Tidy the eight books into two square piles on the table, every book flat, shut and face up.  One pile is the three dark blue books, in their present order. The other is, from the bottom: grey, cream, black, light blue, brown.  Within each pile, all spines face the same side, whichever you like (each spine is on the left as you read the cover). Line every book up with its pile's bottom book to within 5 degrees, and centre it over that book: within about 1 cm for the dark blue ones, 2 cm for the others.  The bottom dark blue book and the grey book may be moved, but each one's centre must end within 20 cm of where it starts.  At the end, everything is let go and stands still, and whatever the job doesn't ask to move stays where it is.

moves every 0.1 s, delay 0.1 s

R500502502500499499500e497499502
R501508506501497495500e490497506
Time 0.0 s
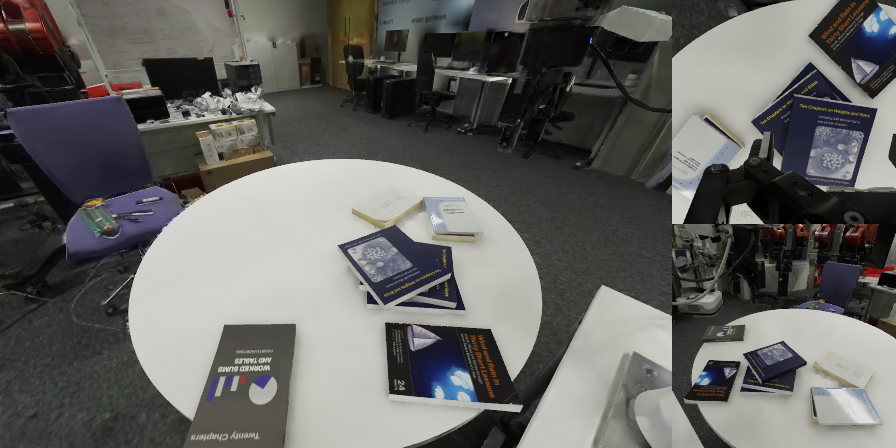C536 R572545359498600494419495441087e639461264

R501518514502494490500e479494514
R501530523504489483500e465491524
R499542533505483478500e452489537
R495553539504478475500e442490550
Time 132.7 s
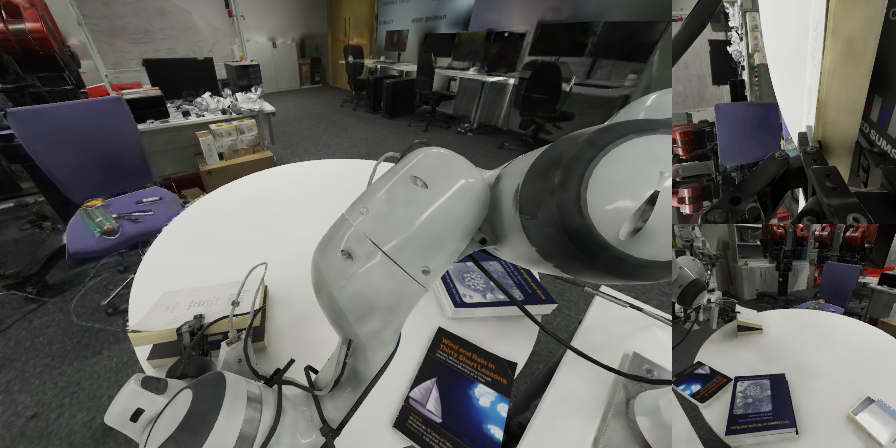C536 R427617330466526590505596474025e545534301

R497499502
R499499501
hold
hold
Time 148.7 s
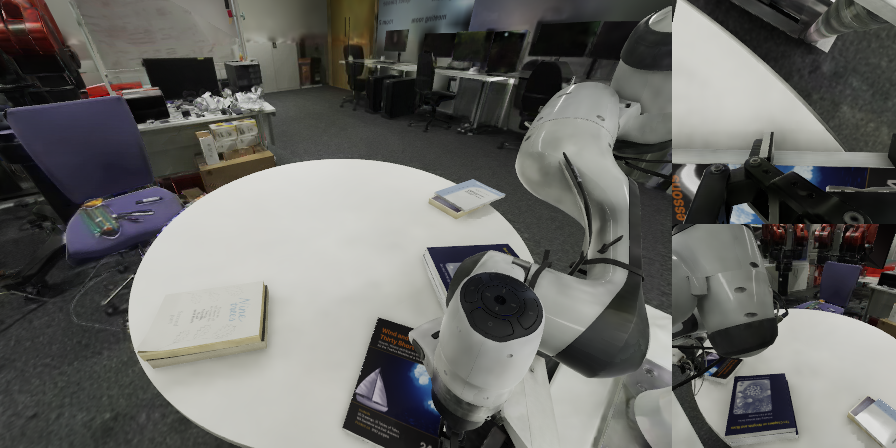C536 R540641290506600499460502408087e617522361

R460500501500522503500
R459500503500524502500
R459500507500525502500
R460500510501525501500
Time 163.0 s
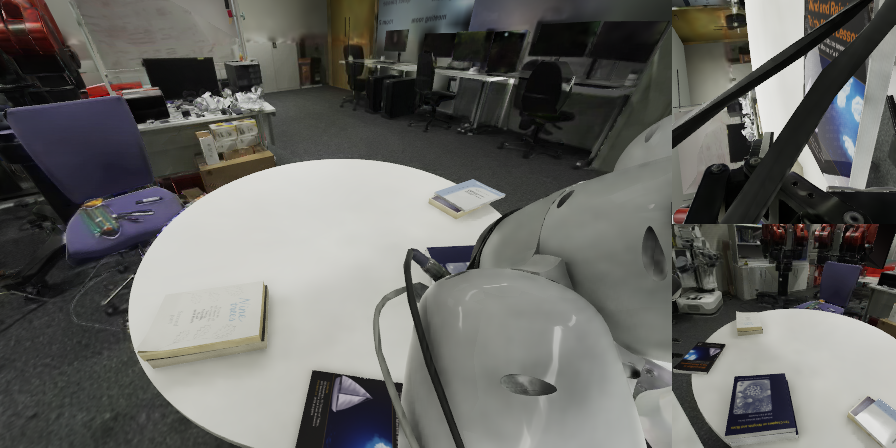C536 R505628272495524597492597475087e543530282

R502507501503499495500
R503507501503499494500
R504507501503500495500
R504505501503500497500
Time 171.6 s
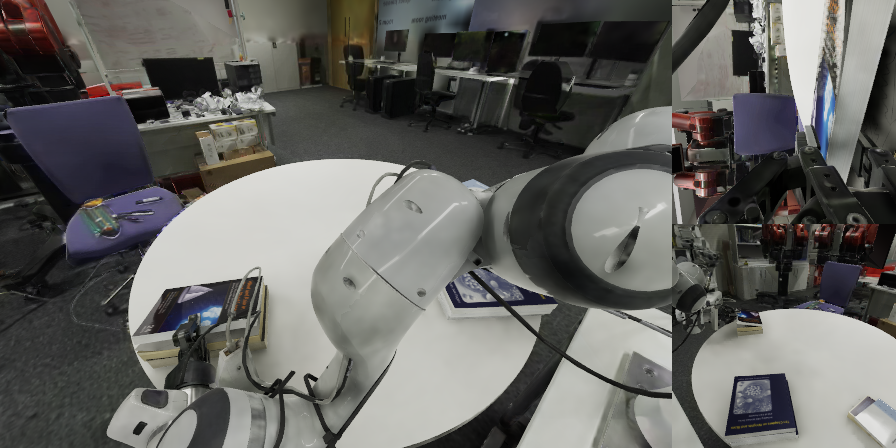C536 R425616329463517591505599484029e545538300

R513502467495500501500
R515500464490501500506
R517498465485502499506
R519491471479503497516
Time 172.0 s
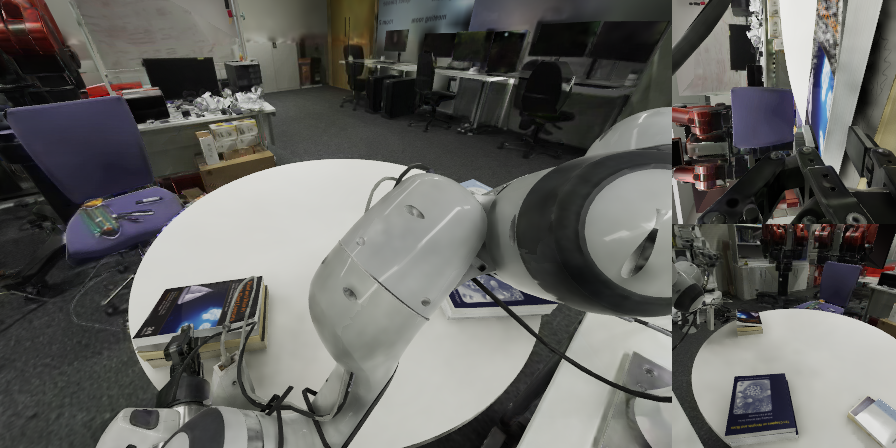C536 R424616322461518590505598482033e544537298

R521488477473503495511
R522475482470502493527
R521463484468500492518
R520473487475499493517
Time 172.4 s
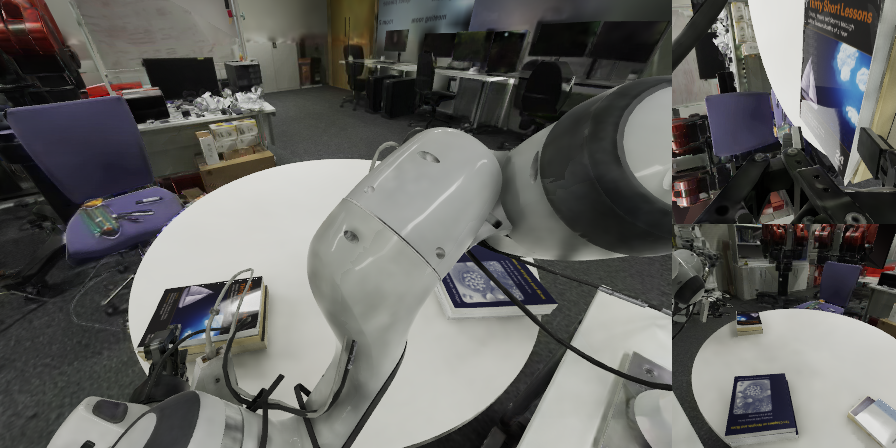C536 R425609316463533587504594466047e546530301

R520487488483498495508
R520506488489499496500
R519518487492499496500
R517520487493500496500
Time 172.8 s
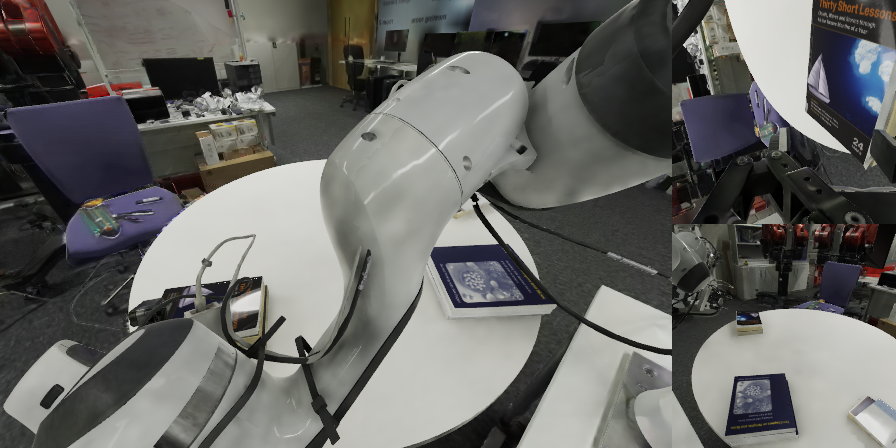C536 R426598316464547580508587452065e550519308

R515517489493500497500
R511512492494500498500
R507505496495501500500
R504500498497501501500
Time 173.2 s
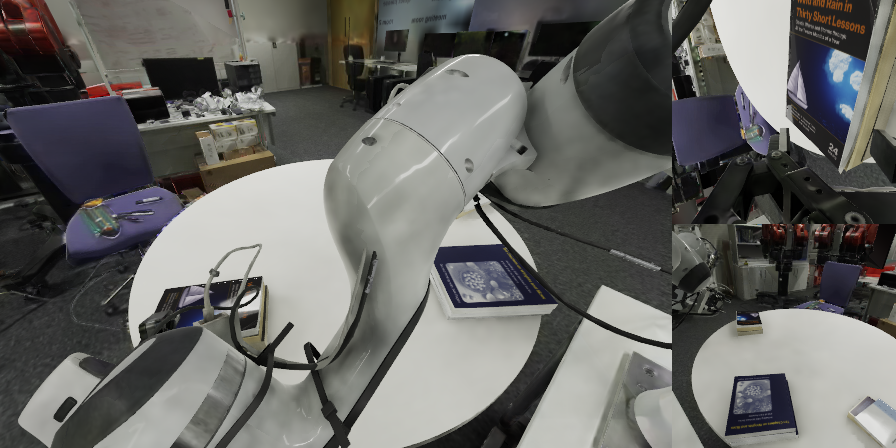C536 R429603313465552578511585448065e550519309

R502497499
R500497499
hold
hold
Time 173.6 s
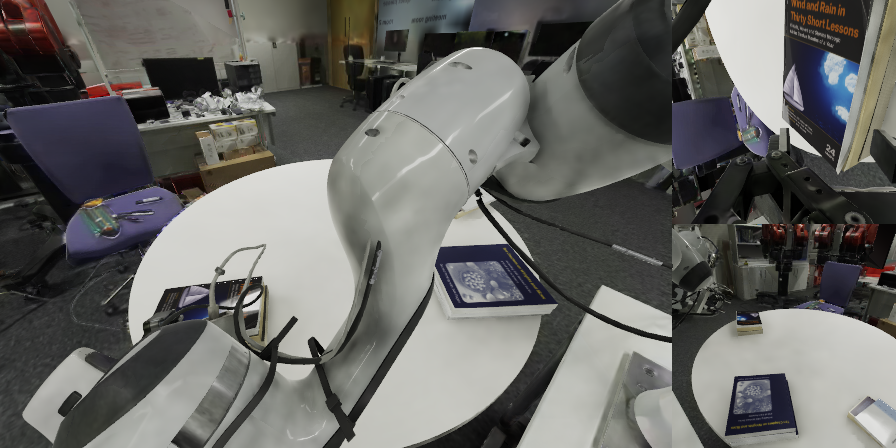C536 R430602313465554577510584446065e551518310

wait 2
R500501503e500501500
R500501510501501498500e500502503
R501502522501501496500e502503507
R503503537501502493500e504504512
R505504553501503490500e506506518
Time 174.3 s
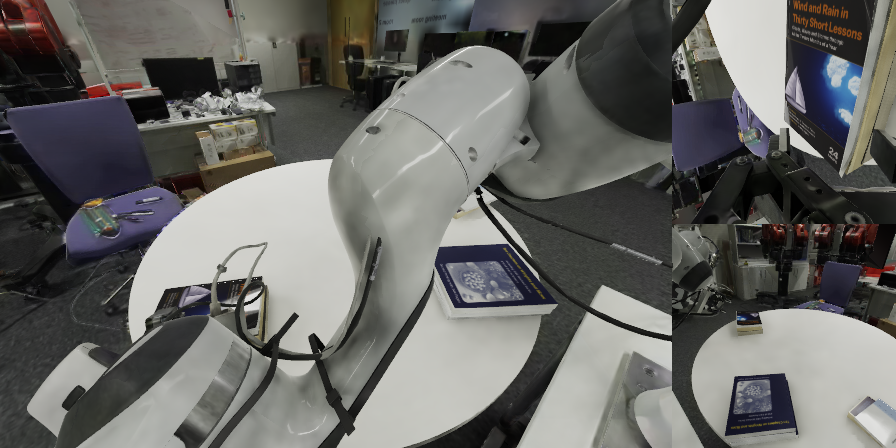C536 R430602315466554577510584446065e552518312

R508504567500503487500e508508523
R510506578499504485500e510510527
R514508587498504483500e512513530
R519510595496504482500e514516533
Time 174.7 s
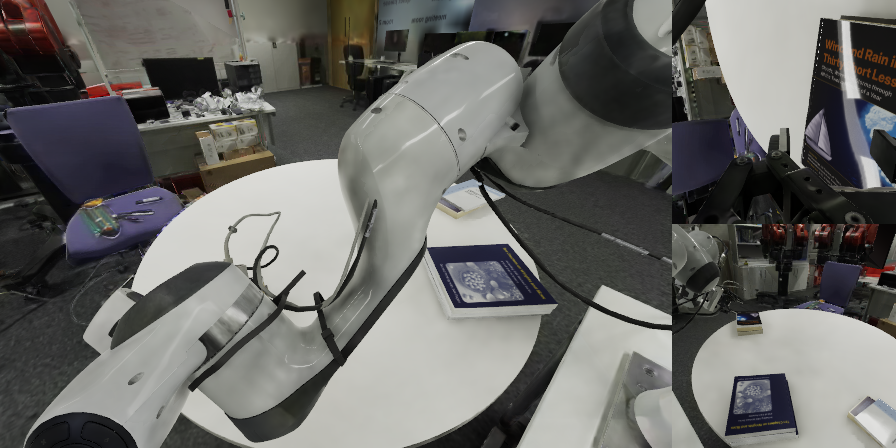C536 R434602336476556580516583447065e555518318

R525513602495504481500e517519536
R532516609493504480500e520522538
R541518615491504479500e523524540
R550519619489504479500e526526540
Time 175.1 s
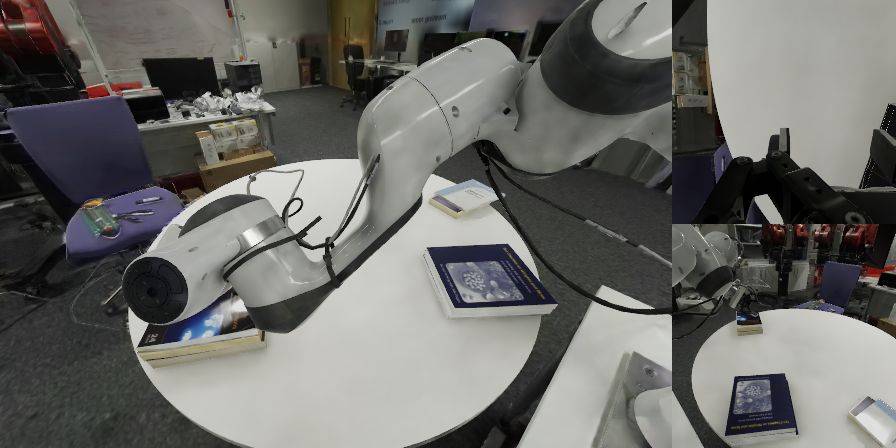C536 R445602368491560579527578444065e562519329

R560520622487504479500e529527540
R569520623485504480500e533527540
R579521622484504481500e536528538
R556519583487502487500e524525526
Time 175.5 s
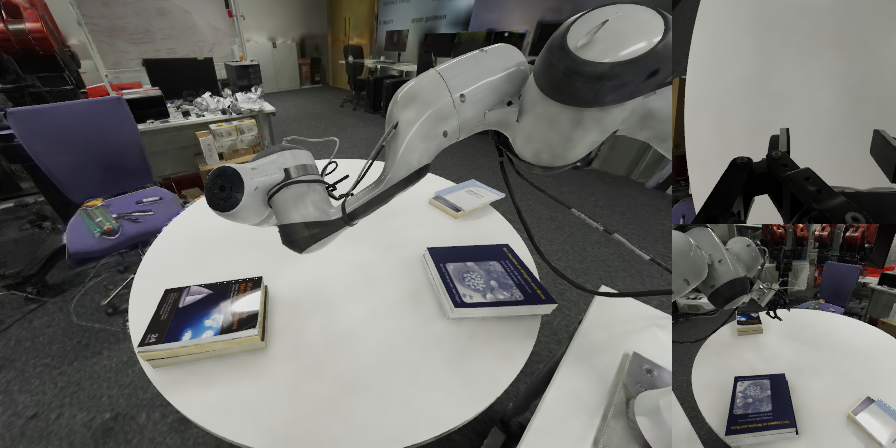C536 R462604402507566575538568437065e571522340

R563520581486501488500e526525524
R575521583485501487500e529525524
R597521596483501486500e537526526
R575519573486501490500e528523520
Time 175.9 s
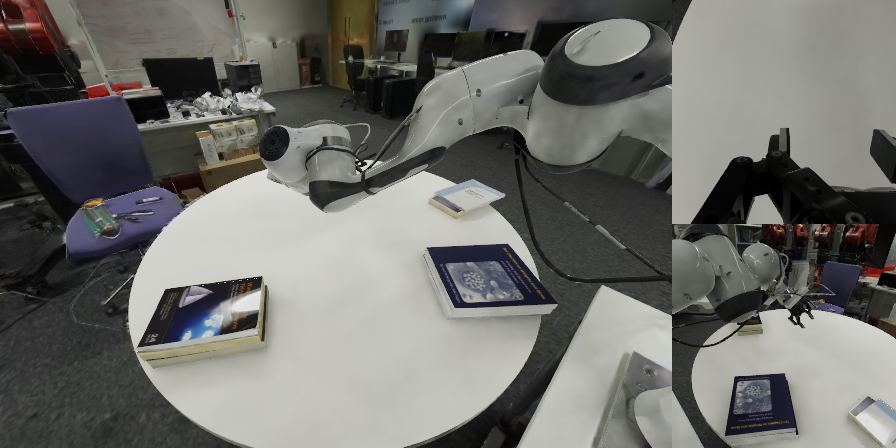C536 R488606434520573565545552427065e583526350

R586521574485501492500e533524520
R597523572484500492500e536525519
R617524578482500492500e542526519
R589522557485500495500e532523514
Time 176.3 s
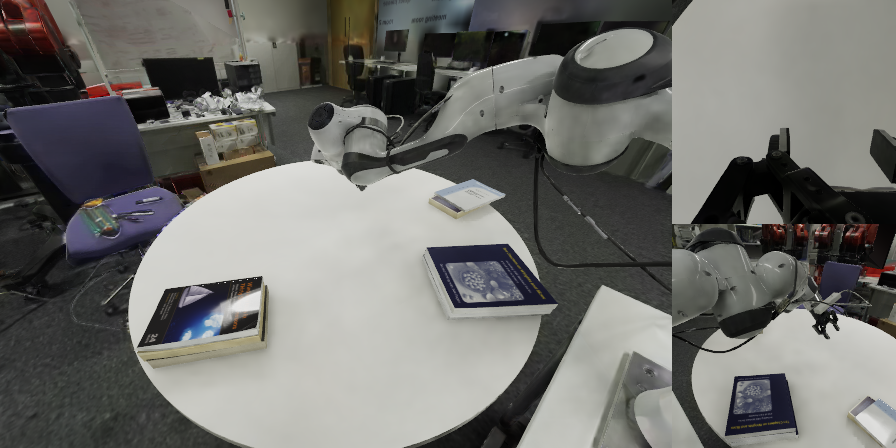C536 R513608455528577557547540422065e593528356

R598523555485500497500e535523513
R606523550484499497500e536524511
R624524551483499497500e541524510
R594522537487499499500e530522507
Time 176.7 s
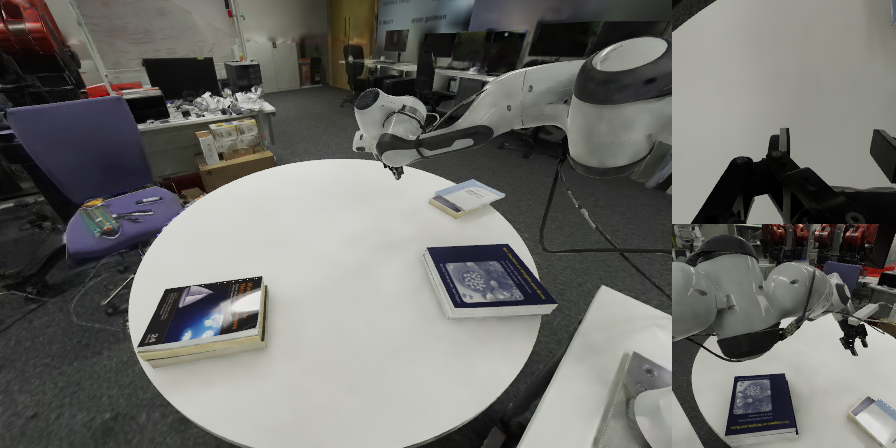C536 R546610474534582546548527417065e606531361

R599523533487498500500e533522506
R603524527486498500500e532523504
R617524525486498501500e535524503
R626525522486498502500e539524501
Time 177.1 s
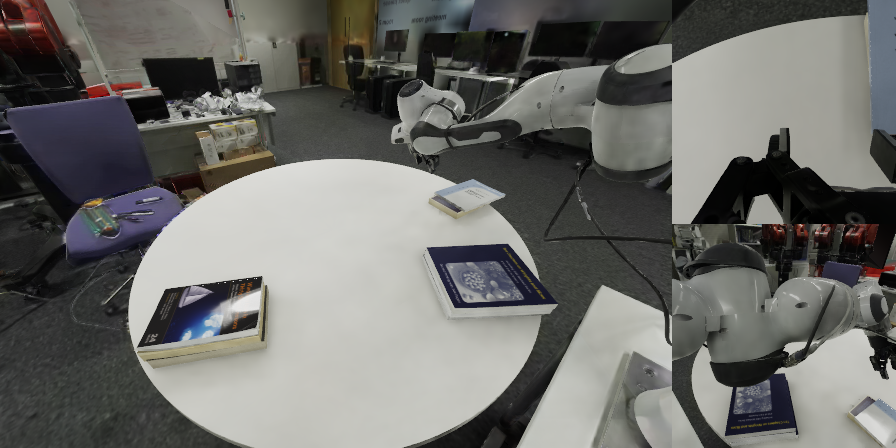C536 R584612488537586536549515414065e621534363

R625526516487498503500e539523500
R616527509488498503500e535523498
R602526503489498504500e529522497
R587525499491498504500e523521497
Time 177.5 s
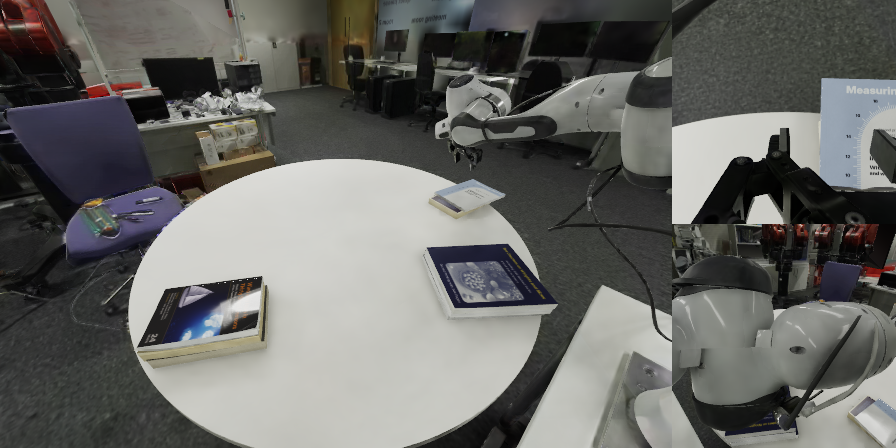C536 R619613493536589528549507413065e633537363

R574524496492498504500e518519497
R561523494493498503500e514518497
R547522494494498503500e509517498
R530521495495498503500e504515499
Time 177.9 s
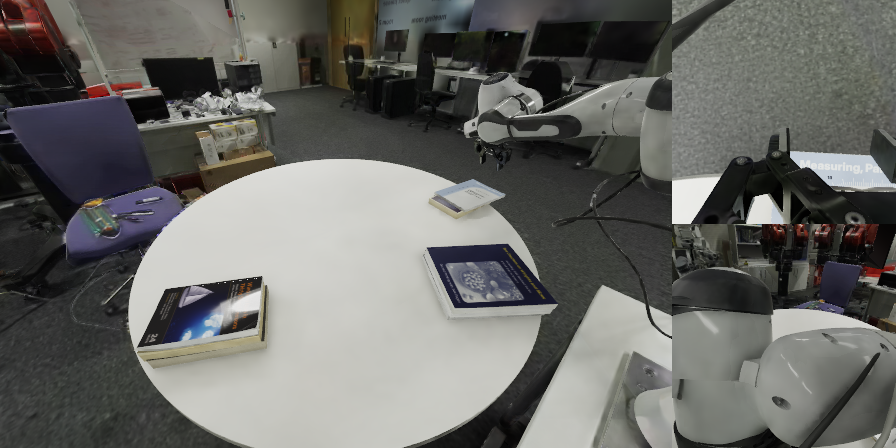C536 R644615493535591522550502413065e642539361

R517521496496498503500e499514500
R508520496497499502500
R505519496497499502500
R505519496497499502500
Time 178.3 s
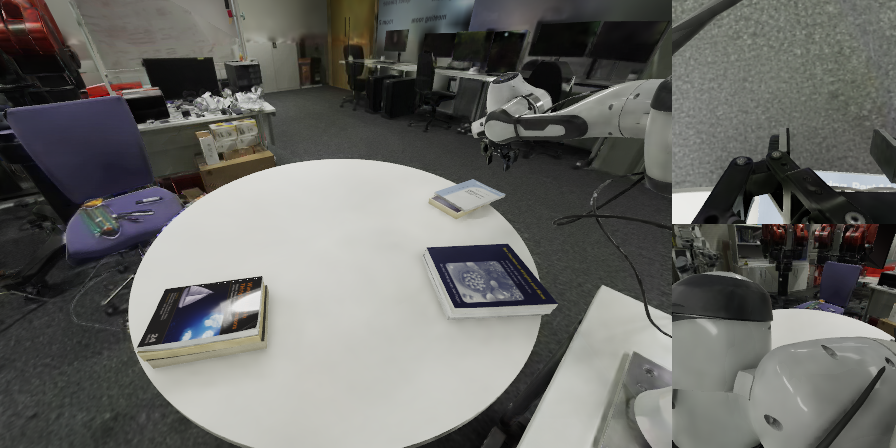C536 R651616492533592521550501414065e644540361

R506519496497499501500
R506518497497499501500
R506516497
R504511499
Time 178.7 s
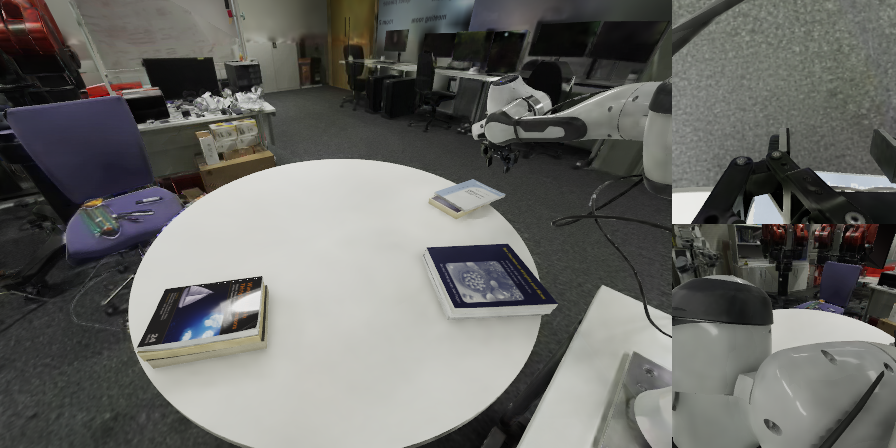C536 R651618491533592520551500414065e644541361

R501505500
hold
R499497501
R499497501
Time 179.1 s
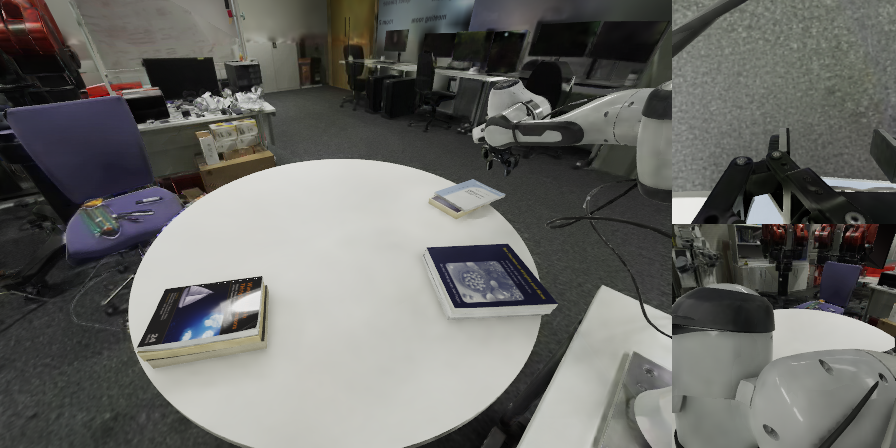C536 R652621491532593519551500414065e643543361

hold
hold
hold
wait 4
R501521499500500500522
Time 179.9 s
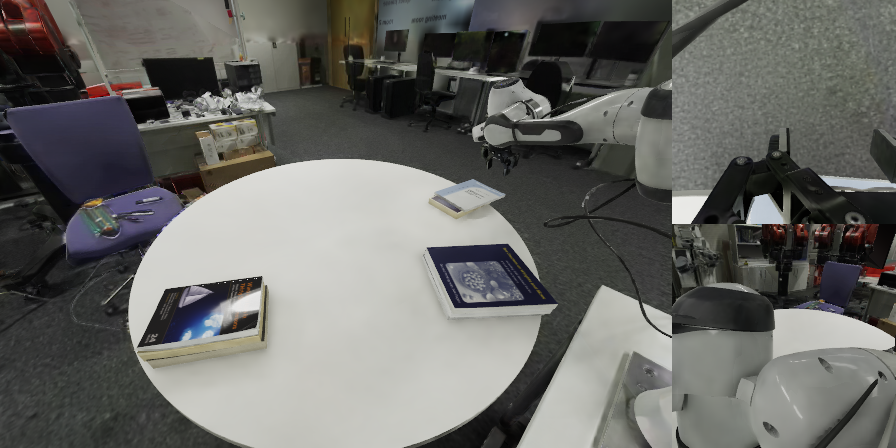C536 R652620492532593519551500414065e642543361

R501541499500500500522
R501554500500500500520
R502560502501500499510
R503542504
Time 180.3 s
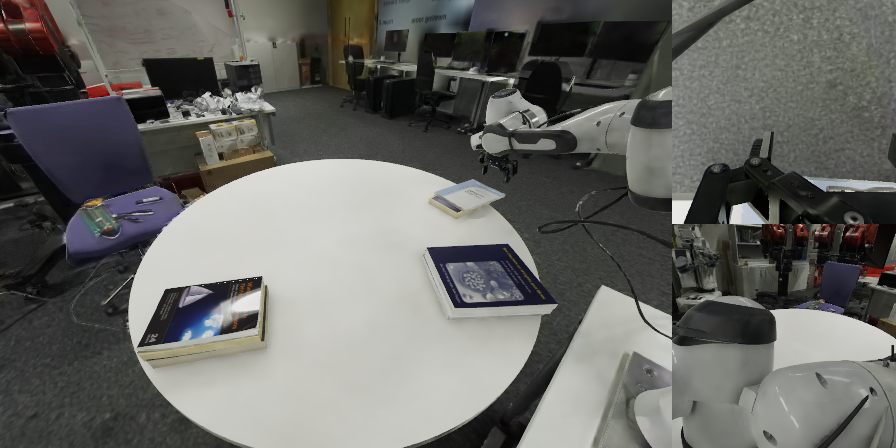C536 R651628490530594517551500414087e641547361

R505522505502500497500
R506504506502500496500
R508494507503500497500
R507493507503500497500
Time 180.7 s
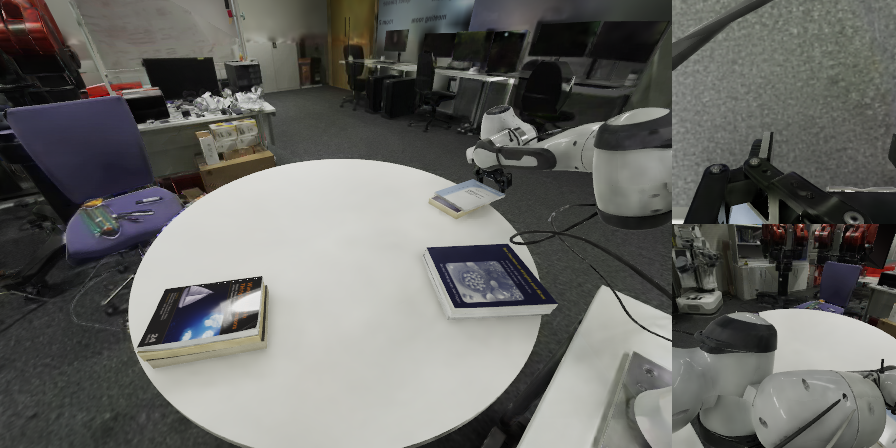C536 R651640490530594517551499414087e630556361

R505495506
R503499504
R501501502
R501502501
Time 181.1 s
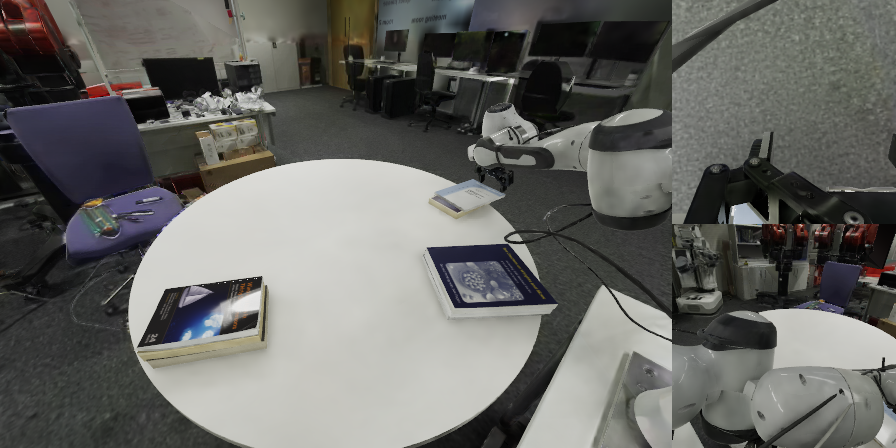C536 R652638491531593518551500414087e628557361

hold
hold
hold
hold
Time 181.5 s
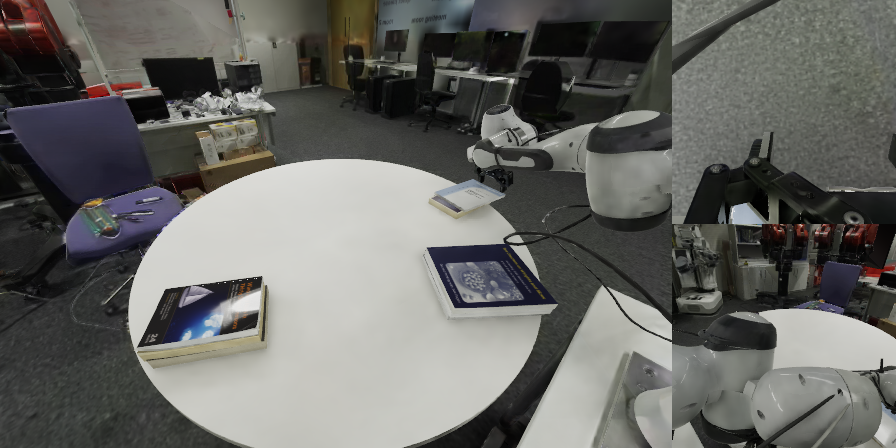C536 R652639491532593519551500414087e628557361

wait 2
R494499497
R489499494
R485499491
R484497488
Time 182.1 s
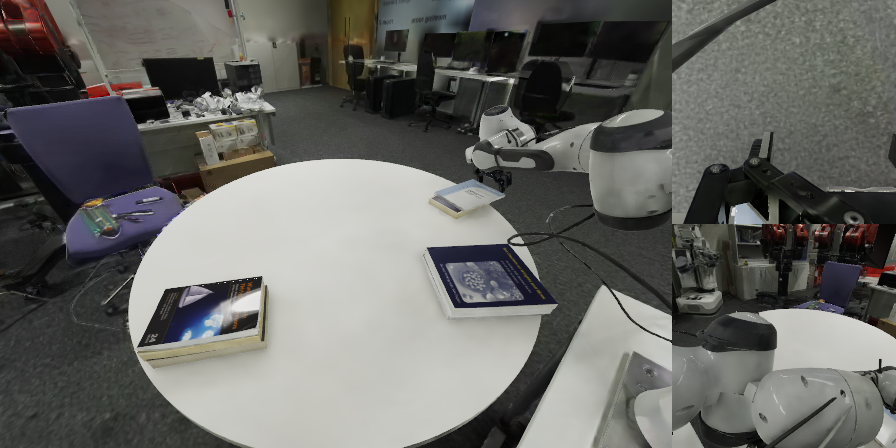C536 R650640491533593519551500414087e630556361

R485495486
R484494485
R481495483
R478496481e524471498
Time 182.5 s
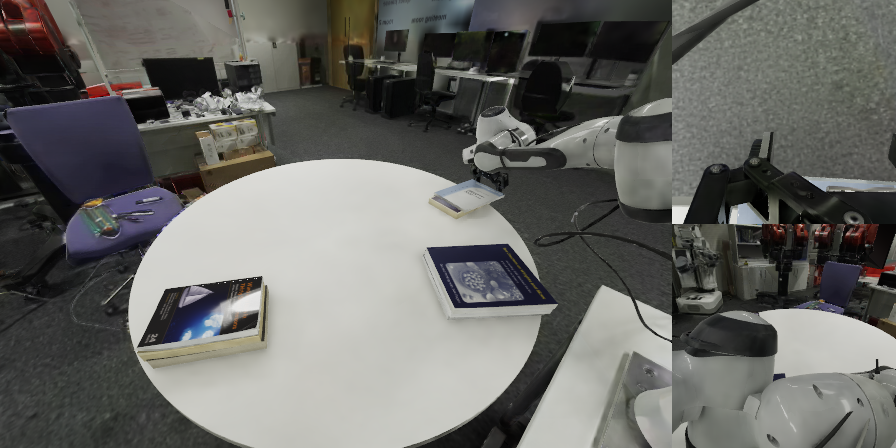C536 R647639490532592520551501414087e639552361

R477498480e520471499
R475500477497500501500
R473501475496500503500
R470503474496500504500
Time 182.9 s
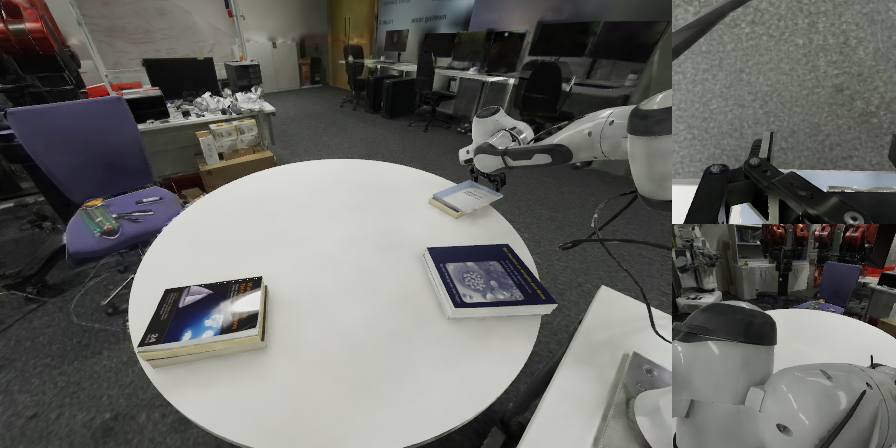C536 R644638488535591522552501415087e642547361

R467505472495499506500
R463506471494499508500
R457507468493498509500
R452507465492497511500
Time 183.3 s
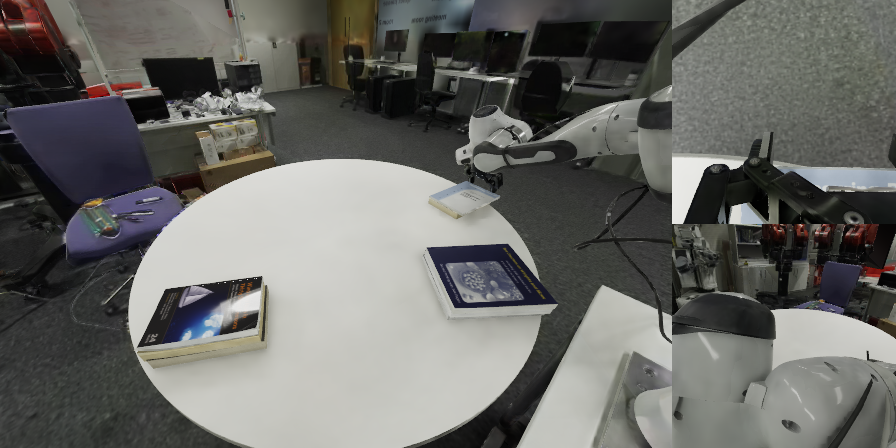C536 R639637486533592522553501415087e645544360

R500500500500500500500
R500500500
R504499502
R502499501
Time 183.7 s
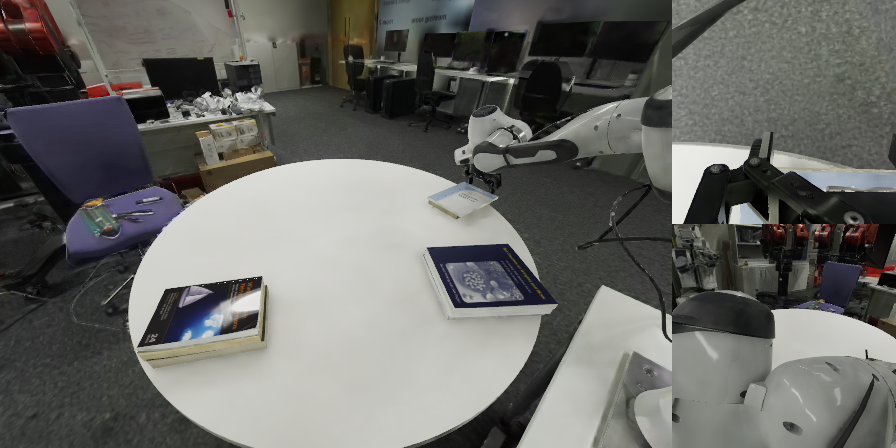C536 R638637485532592521554501416087e645543360

hold
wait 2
R498501501498500506500
R497503500495500512500
R496505499493500518500
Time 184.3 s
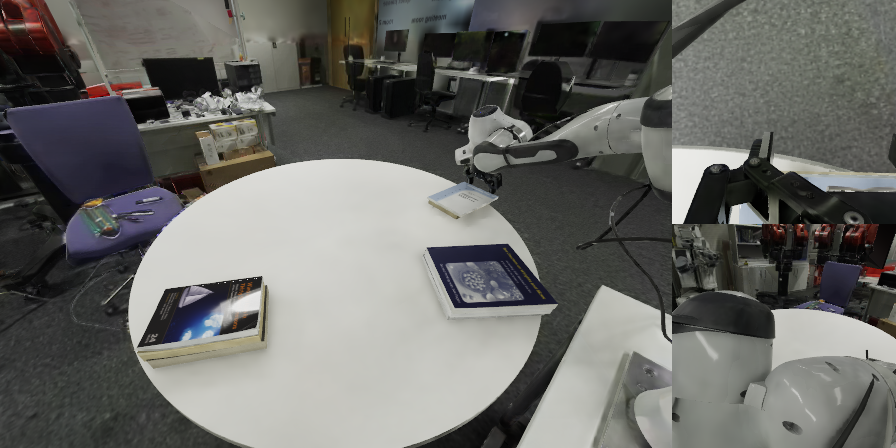C536 R638637486532592521554501416087e645544360

R494507497491500522500
R493508496490500524500
R493509494489500524500
R493508493491500518500
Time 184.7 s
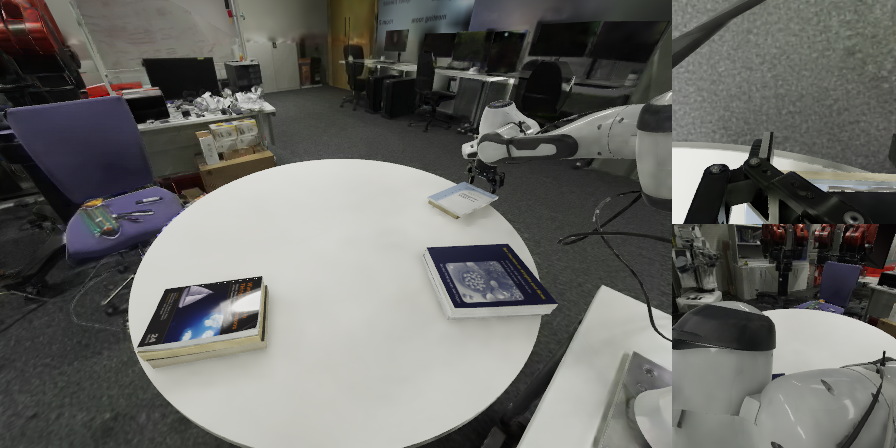C536 R638638486516597516553505415087e644548360

R492507493493500512500
R486505491495500508500
R482503489495499507500
R480500487495499508500
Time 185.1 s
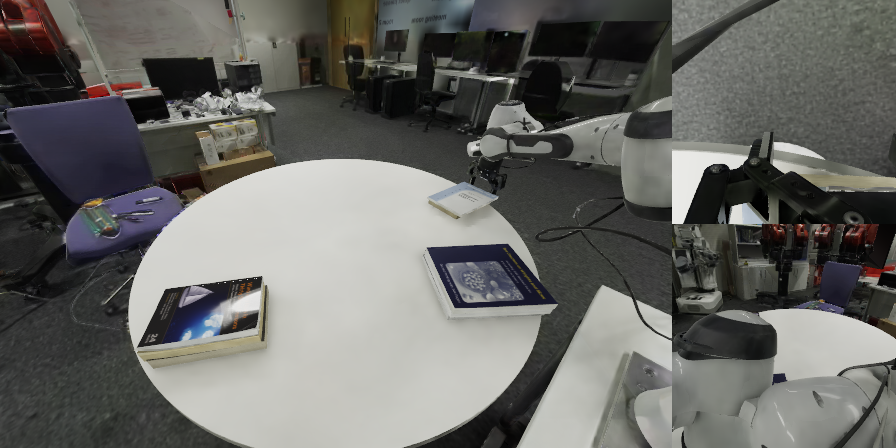C536 R638640486508599513552507415087e640551361

R479498485494499508500e508488500
R478497483494499509500e510486500
R481496484494498507500
R479495484494497507500
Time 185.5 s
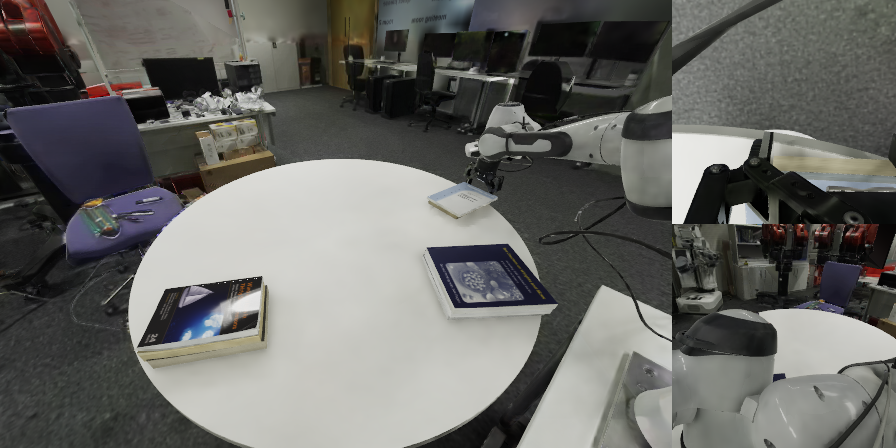C536 R634641484503599510552508415087e640551361

R475495482494497507500
R471496480493497507500
R468496478493497507500
R465497475493497506500
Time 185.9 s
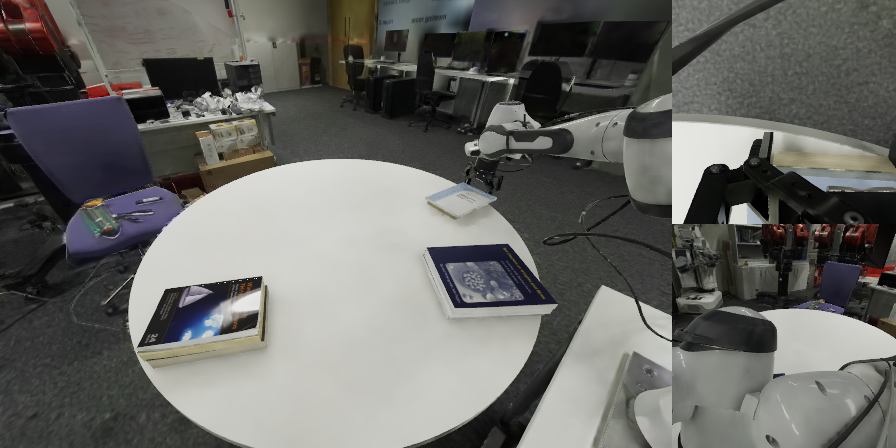C536 R632640484501600509553508415087e641550361

R462497472492497506500
R460498470492497505500e514475499
R460499468492498504500e514474498
R461500467493498503500
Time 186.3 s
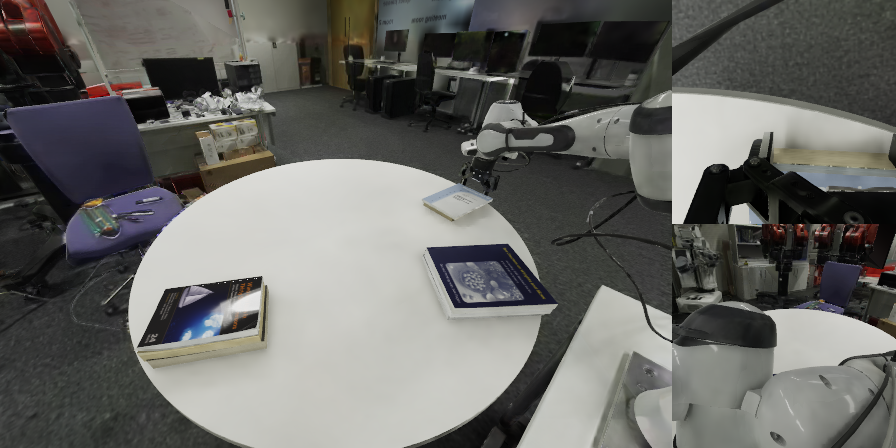C536 R627640481499600508555507417087e642547361

R462500468493498503500
R463500468494498503500
R463501467494499503500
R500500500500500500500
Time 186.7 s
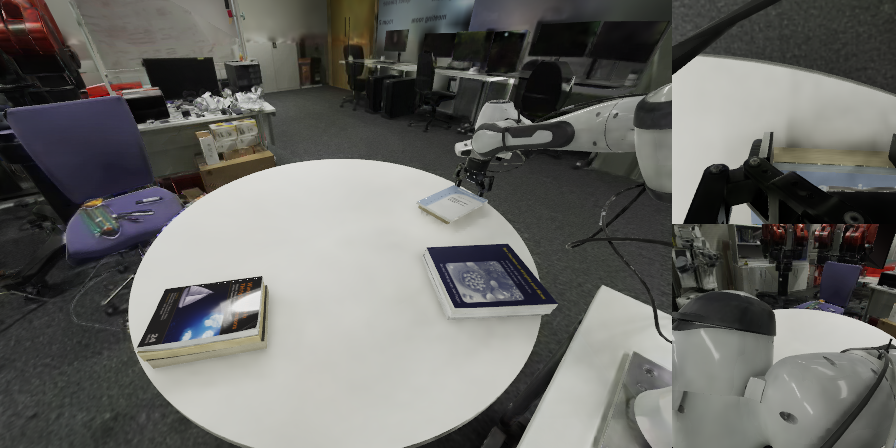C536 R622639479499600506556505417087e643544361

hold
hold
hold
R498501499
